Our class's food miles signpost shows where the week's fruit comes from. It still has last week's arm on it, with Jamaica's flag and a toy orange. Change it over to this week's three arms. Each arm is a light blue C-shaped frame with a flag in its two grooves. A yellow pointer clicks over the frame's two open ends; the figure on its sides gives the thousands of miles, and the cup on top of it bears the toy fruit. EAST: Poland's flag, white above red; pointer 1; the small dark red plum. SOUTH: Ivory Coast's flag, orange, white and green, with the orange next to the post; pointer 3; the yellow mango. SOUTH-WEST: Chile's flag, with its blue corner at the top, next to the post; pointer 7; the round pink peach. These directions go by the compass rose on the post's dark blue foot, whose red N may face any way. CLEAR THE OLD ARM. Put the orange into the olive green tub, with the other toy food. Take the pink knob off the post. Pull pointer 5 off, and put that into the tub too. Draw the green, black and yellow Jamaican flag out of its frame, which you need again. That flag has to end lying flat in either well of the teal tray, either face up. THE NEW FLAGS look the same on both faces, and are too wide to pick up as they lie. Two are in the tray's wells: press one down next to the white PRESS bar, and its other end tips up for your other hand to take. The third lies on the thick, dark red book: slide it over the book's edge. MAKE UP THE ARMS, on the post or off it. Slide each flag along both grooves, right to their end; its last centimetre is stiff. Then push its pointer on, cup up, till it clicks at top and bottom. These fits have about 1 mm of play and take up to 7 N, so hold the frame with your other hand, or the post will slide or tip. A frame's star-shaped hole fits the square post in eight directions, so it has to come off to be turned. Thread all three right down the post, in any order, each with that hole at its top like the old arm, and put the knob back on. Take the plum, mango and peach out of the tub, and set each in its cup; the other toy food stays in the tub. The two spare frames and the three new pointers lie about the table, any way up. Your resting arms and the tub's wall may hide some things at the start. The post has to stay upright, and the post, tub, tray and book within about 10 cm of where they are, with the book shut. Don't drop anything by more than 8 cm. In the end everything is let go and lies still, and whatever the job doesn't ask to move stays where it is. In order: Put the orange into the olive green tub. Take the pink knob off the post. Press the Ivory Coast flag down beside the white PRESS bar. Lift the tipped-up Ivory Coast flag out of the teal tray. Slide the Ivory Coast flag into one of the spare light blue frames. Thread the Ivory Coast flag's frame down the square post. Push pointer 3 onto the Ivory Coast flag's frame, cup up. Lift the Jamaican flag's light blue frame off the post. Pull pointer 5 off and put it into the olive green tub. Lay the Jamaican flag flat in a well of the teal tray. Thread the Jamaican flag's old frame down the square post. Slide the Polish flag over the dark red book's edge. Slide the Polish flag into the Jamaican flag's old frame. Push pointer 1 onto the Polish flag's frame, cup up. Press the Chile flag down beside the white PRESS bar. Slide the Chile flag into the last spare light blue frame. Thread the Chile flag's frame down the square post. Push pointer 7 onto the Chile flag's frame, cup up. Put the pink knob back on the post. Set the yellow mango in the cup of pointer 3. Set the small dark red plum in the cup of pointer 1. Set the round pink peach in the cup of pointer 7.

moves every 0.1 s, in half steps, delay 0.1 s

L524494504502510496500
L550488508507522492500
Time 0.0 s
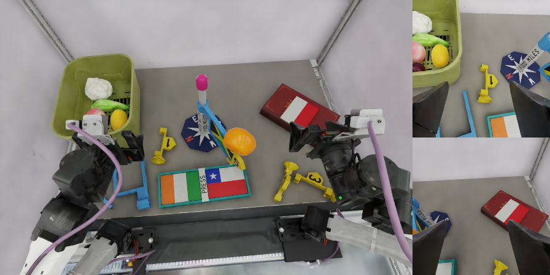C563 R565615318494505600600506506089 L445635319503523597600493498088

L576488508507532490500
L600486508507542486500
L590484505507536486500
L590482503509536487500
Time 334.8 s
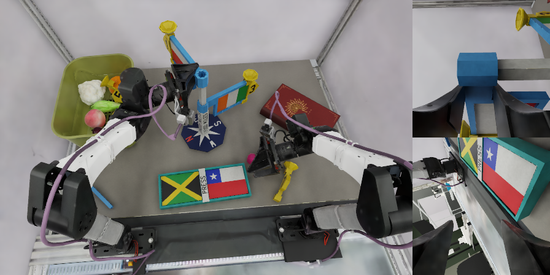C563 R538674308412546490546589507070 L494625365593499536499600504038

L500510506
L502510506
L500510506
L500508504
hold
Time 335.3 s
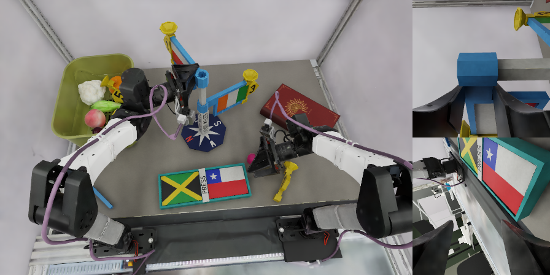C563 R538675308412546490546589507070 L494626366593500536499600503038

hold
hold
L498518502
L498536504
L498554504
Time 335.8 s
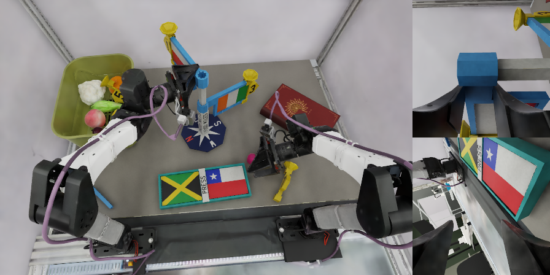C563 R538675308412546490546589507070 L494628366593499537499600504038

L498562504
L496560504
L496558506500498498490
L496556506
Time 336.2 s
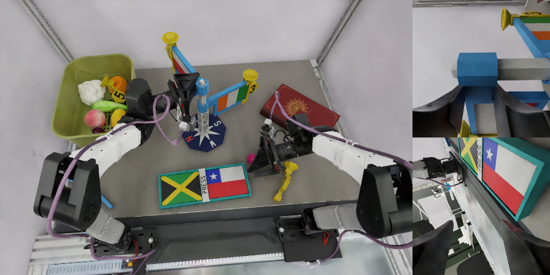C563 R538675308412546490546589507070 L494637366593500536499600503038

L496550506
L496540506
L496524506
L496520504
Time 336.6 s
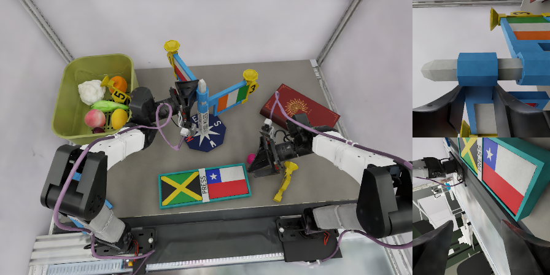C563 R538675308412546490546589507070 L494643366593499536500600504038

L496522504
L496528504
L496534506494498502490
L496540506492498501490
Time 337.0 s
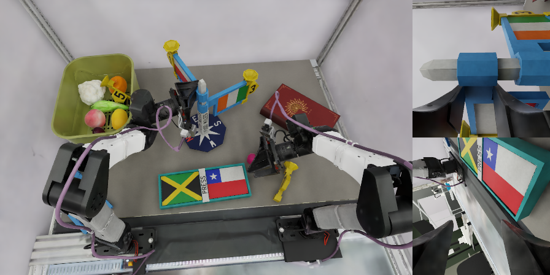C563 R538675308412546490546589507070 L494644366593497536501600507038

L496546506492498503490
L496546506492498503490
L496546506492498503490
L496546506490498505490
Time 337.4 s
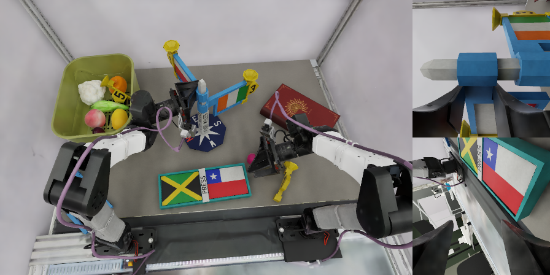C563 R538675308412546490546589507070 L494644366593495536502600508038

L496546506490498505490
L496546506490498505490
L496546506490498505490
L496544506490498505490
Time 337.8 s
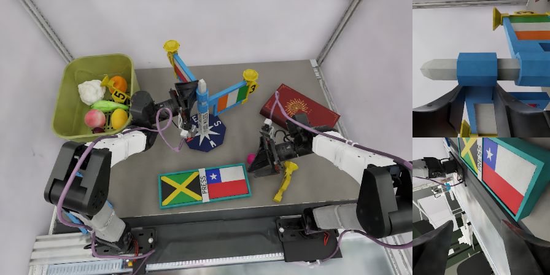C563 R538675308412546490546589507070 L494644366593495536503600508038

L496546506490498505490
L496546506487498507490
L496546506487498507490
L496546506487498507490
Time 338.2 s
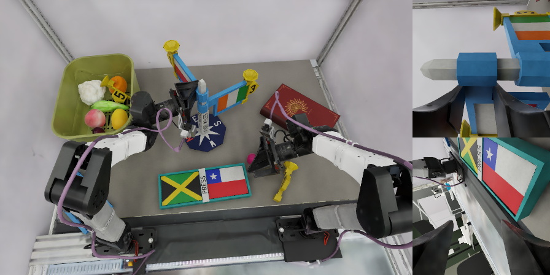C563 R538675308412546490546589507070 L494644366593494536503600509038

L496546506487498507490
L496544506487498507490
L496544506487498507490
L500500500500500500490
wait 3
L500500500496500502490
L502498498492500501490
L502504498492500501490
L502510498492500501490
L502516500492500501490
L502522500492500501490
L502528500494500502490
L502534498492500501490
L502534500492500501490
L502540500492500503490
L502546500490500505490
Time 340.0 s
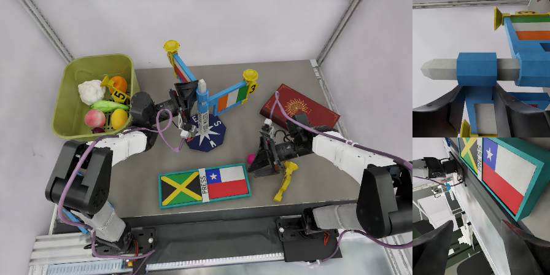C563 R538675308412546490546589507070 L494644366593493536504599509038

L502550500488500505490
L502550500488500505490
L502550498488500505490
L502550498488500505490
